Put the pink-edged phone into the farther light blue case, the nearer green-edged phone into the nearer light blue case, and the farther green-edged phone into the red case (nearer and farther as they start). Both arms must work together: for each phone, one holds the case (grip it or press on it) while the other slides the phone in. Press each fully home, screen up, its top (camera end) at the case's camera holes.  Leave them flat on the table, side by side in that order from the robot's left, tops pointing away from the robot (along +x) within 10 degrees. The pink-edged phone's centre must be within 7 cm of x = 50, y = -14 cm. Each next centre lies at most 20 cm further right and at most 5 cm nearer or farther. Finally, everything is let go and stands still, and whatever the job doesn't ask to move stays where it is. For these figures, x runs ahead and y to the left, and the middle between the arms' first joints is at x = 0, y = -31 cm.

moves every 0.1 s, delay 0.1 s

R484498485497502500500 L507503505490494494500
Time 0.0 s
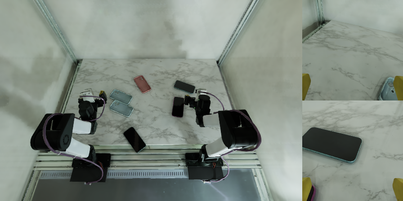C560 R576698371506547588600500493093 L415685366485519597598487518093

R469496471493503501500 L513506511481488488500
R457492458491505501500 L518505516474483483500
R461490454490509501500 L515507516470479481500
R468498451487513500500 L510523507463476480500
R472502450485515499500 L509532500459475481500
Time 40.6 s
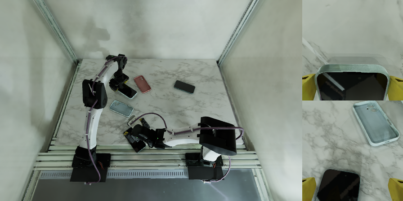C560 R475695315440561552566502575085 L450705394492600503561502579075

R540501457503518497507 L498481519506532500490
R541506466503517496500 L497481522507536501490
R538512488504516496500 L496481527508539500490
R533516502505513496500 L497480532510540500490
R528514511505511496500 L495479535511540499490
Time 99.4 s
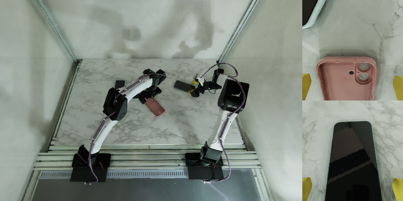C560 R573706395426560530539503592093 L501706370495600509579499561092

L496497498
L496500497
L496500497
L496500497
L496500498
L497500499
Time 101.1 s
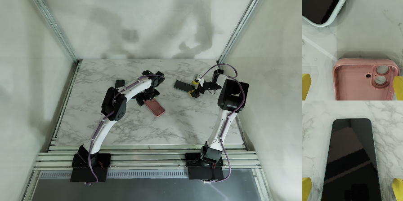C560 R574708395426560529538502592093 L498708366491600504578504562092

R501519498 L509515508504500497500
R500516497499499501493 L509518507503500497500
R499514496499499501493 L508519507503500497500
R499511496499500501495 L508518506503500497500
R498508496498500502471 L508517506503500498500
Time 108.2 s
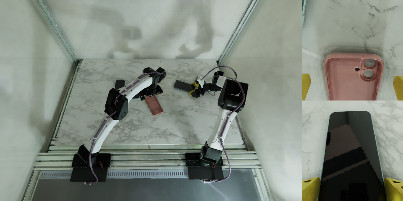C560 R575711395425558530538501593072 L503705373497600509591499542093

R498456500 L500516500497502502500
R498455500 L496516495496502504500
R498452502 L496515495496502503500
R498449506504500500490 L496517495496501503500
R498451509507500499490 L496521495497501503500
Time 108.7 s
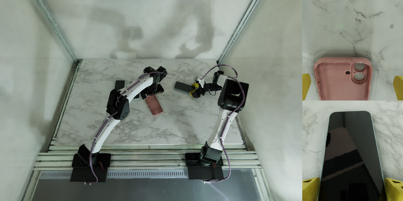C560 R574710393425561525538509592072 L505705375499599511591496541093

R498452511509500500490 L495524494497501503500
R498453512510500500490 L496523496498501503500
R498453513511500501490 L501515501
R498454513511500501490 L502513502
R498454514511500501490 L501516501
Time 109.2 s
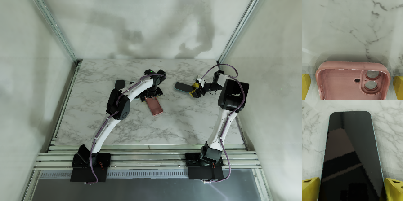C560 R575709392426563524538511592072 L503711373496600507591501541093

R491456501511504501490 L501516501
R483464486510509501490 L501515501
R480478476508512502490 L501515501
R479491476507514502490 L501514501500501500475
R483497481508516501490 L501513501500501500475
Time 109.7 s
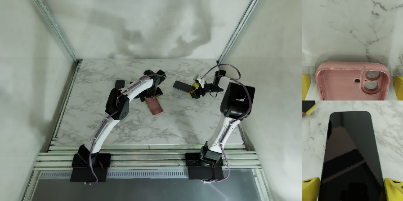C560 R569699383428561531545508589072 L503711373497600508591499541087

R487497485508516500490 L499512500499501502487
R488493487510517499490 L499511500499500502494
R488490489511518499490 L499510500499499502494
R489491488511518499490 L499509500499498502494
R489490487511518499490 L499509500499495502504
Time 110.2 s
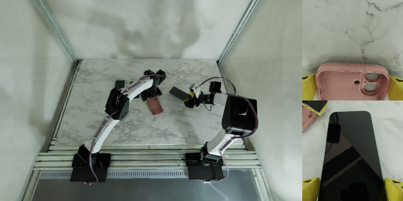C560 R560701368434562543561510579072 L504711373498600509591498541075

R489489488511519499490 L499508500499491502500
R491489489511519499490 L499508500499489502500
R488488490511517499490 L498509499499486502500
R487488490511517498490 L497509497498484503500
R488487493511515498490 L496509497498484503500
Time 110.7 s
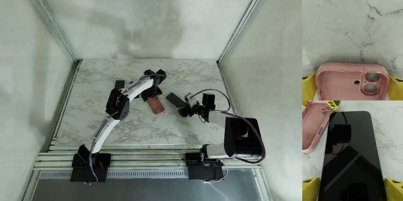C560 R552701354443563553573510568072 L504711374499600509587496549075

R484487493511513499490 L496509497498488503500
R482488495511511499490 L494509496498492504500
R482489496511510499490 L495509496498495504500
R480488496511509500490 L495509496497497504500
R481487498511510500490 L495509496498498504500
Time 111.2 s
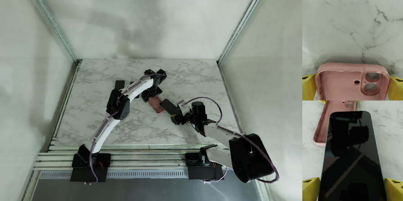C560 R541702342447565555576507565072 L505711374498600509581496558075

R481485500511510501490 L495509496498498504500
R490484507511510502490 L495509496498499504500
R493486513511511502490 L494509497498499504500
R493488514510510501490 L494508497498500503500
R490488514509508501490 L494508497498500503500
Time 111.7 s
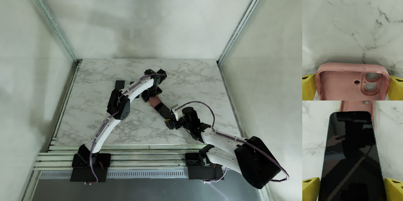C560 R533703336449566555577505564072 L505711374498600509580496560075

R490488515509507502490 L495508496498500503500
R493487522509508502490 L495508496498500503500
R493484527509507502490 L495508496498500503500
R492481530510507502490 L495508497498500503500
R491482530510506502490 L495508496498500503500
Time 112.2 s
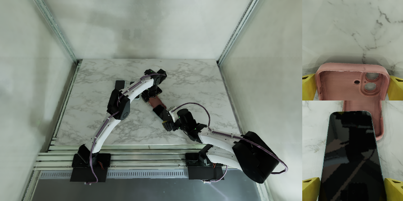C560 R530705334452569554578505563072 L505711374498600509580496560075

R492483529509505502490 L495508496498500503500
R492484527509505502490 L495508496498500503500
R494484524509505502490 L495508497498500503500
R496484522510505503490 L495508497498500503500
R497485520510504503490 L494508497498500503500
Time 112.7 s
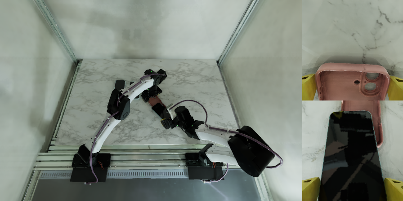C560 R528705338454570554578504562072 L505711374498600509580496560075

R497485520510504503490 L495508497498500503500
R497485520510504503490 L495508497498500503500
R497485520510504503490 L495508497498500503500
R497484519510504503490 L495508497498500503500
R497484517509503503490 L495508497498500503500
R495484514508502503490 L495508497498500503500
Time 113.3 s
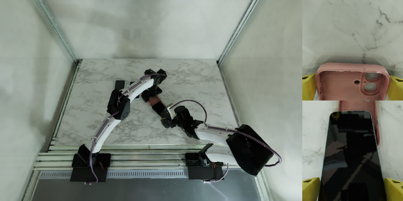C560 R528705339455570556580502560072 L505711374498600509580497560075

R494485511507501504490 L495508497498500503500
R494488508505500503490 L495508496498501503500
R496493505503500502490 L495508497498501503500
R498496502 L495508497498500503500
L495508497498500503500
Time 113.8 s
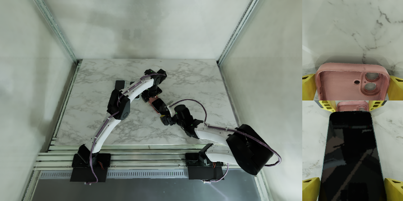C560 R527701343455565561581501559072 L505711374498600509580497560075

L495508496498501503500
R500501498 L495508497498500503500
L495508497498500503500
L495508497498500503500
L495508497498501503500
L495508497498501503500
L495508497498500503500
L495508497498501503500
L495508497498500503500
L495508496498501503500
L495508496498501503500
R500501501497500498490 L494513495497500503500
R500500502495501496490 L493517493496500504500
R499500503494501496490 L493522491494500504500
R500502501495501496490 L492527489493500505500
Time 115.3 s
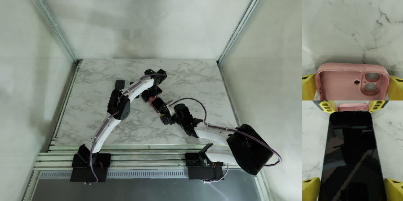C560 R527700344455565561581501559072 L505711374497600509580497560075

R503507498495501496490 L492531487492500506500
R504511496495501496490 L491536485491500506500
R504509497496501497490 L491535486491500506500
R503507499497501498490 L491535486491500506500
R502505499498501499490 L491535486491500506500
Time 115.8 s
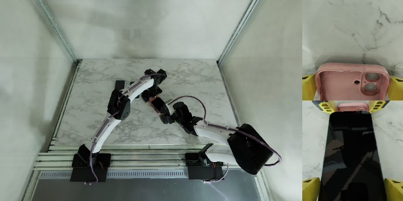C560 R527700344457568559581501559072 L505711375497600509580497560075

R501502500 L491535486491500506500
R496500507496501497490 L491535486491500506500
R492499514493501495490 L491535486491500506500
R489500517492501494490 L491535486491500506500
R491503513492500495490 L491535486491500506500
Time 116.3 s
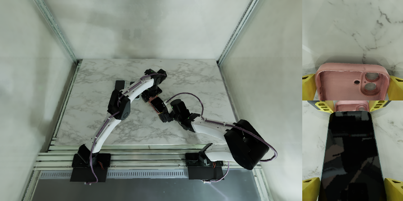C560 R524700347459572556581501558072 L505711375497600509580497560075

R497508505493500495490 L491535486491500506500
R500511501494500495490 L491535486491500506500
R500510500495500496490 L491535486491500506500
R498507503496500497490 L491535486491500506500
R498505504497500498490 L491535486491500506500
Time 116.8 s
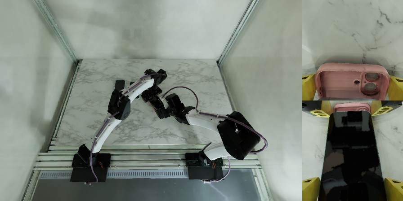C560 R522701351463577552581500558072 L505711375497600508580497560075

R497504504 L491535486491500505500
R497505504 L491535486491500505500
R498505503 L491535486491500505500
R499504501 L491535485491500505500
R500503499 L491535485491500505500
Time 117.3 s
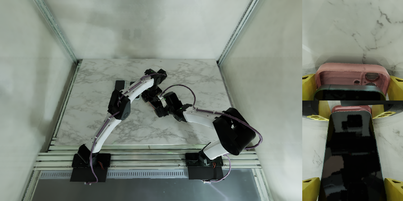C560 R520702353464578551582500558072 L505711375497600508580497560075

R500502499 L492534486492500505500
R500502499 L492533486492500505500
R500502499 L492533486492500505500
R500502499 L492533487492500505500
R501502498 L492533487492500505500
R501502498 L491533487492500505500
R501502498 L491535486491500505500
R500502498 L491534486492500505500
R501502498 L492534486492500505500
R501502499 L492533487492500505500
R501502499 L492533487492500505500
R501502499 L491534487492500505500
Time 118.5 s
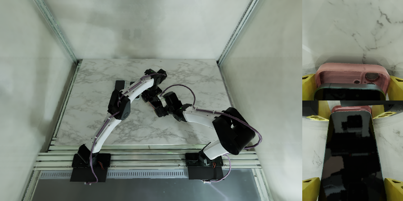C560 R520702353464579550582500558072 L505711375497600508580497560075

R501502499 L491535486491500506500
R501502499 L491534486491500505500
R501502499 L491535486491500505500
R501502499 L491535486491500505500
L491535485491500506500
L491535485491500506500
L491535485491500506500
L491535486491500505500
L491535486491500505500
L491535486491500505500
L491535485491500506500
R498501503 L491535485491500505500
R496501505 L491535485491500505500
R494500508 L491535486491500506500
R493496509 L492533486492500505500
R492496510 L491535485491500505500
R493497510502500502490 L491535486491500505500
R492497511502500502490 L492533487492500505500
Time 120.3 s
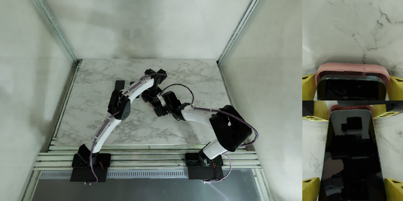C560 R519704355465579550582500557072 L505711375497600508580497560075

R493496510503500502490 L492534486492500505500
R494496508 L491535486491500505500
R495495507 L491534486492500505500
R495495506 L492534487492500505500
R496495506 L492533486492500505500
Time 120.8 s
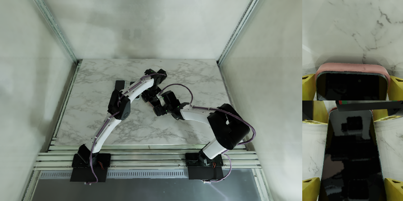C560 R518704356465579550582500557072 L505711375497600509580497560075

R496495506 L492533487492500505500
R496495505 L491534486491500505500
R496494505 L491534487492500505500
R497495504 L491535486491500506500
R498495503 L492534486491500505500
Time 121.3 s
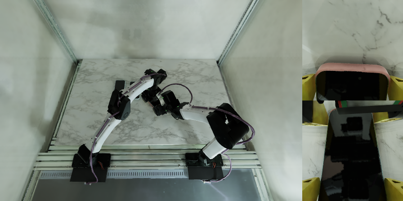C560 R518704357464579550582500557072 L505711375497600509580497560075

R498495503 L491535486491500506500
R498495503 L491535486491500506500
R498495503 L491535486491500505500
R498495503 L491535486491500505500
R498495503 L491535486491501505500
R498495503 L492535485491501505500
R498496502 L491535485491501505500
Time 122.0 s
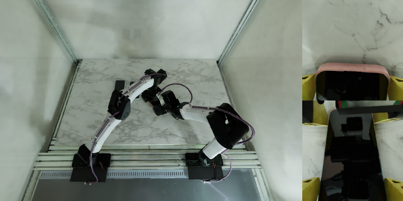C560 R518704357465579550582500557072 L505711375497600508580497560075

R498496502 L492535485491501505500
R498496502 L492533486492501505500
R498496502 L492533486492501505500
R498496502 L492533487492501505500
R498496502 L492534487492500505500
R498496502 L492533487492500505500
R498496502 L491534486492500505500
R498496502 L491534486491501505500
R498496502 L492533487492501505500
R499502502503500502490 L492533487492501505500
R499507501505500504490 L491535485491501505500
R500511501506500505490 L491535486491501505500
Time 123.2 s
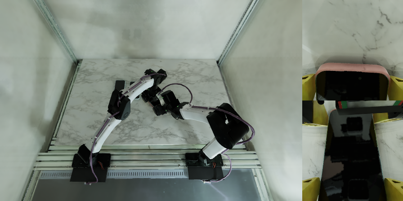C560 R518704357464579550582500557072 L505711375497600509580497560075

R500514500508499506490 L492534487492501505500
R501509499506500505514 L492533486492501505500
R502504497505500504513 L492534486491501505500
R503493496503499503511 L492533487492501505500
R511496485497499498500 L492534486491501505500
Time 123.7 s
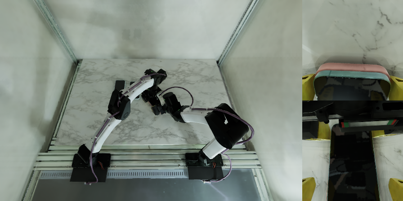C560 R515701360457568560582500558084 L504711375497600509580497561075

R515501479497498498500 L491535486491501505500
R516509478498497498500 L491535486491501505500
R515525479497497498491 L491535485491501505500
R512536482496496497491 L492535485491501505500
R506539490495497496470 L492534486491501505500
